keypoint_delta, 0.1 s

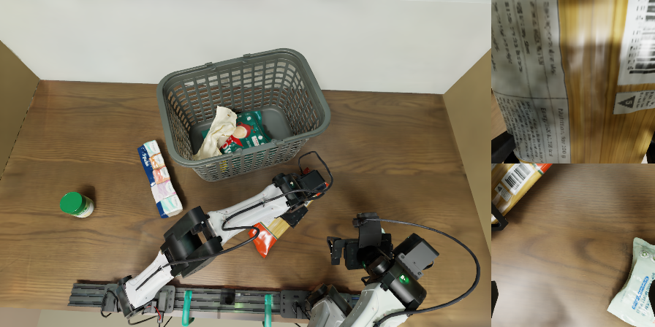R 283 747 88, -5 85 53, 100 1 8, 104. L 133 850 189, 12 99 7, 69 -3 -72, 76. Camera 893, 0 93 38, 100 0 0

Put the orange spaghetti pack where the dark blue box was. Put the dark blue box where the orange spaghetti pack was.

R499499501495499499504499500 L501512497494502513503497504
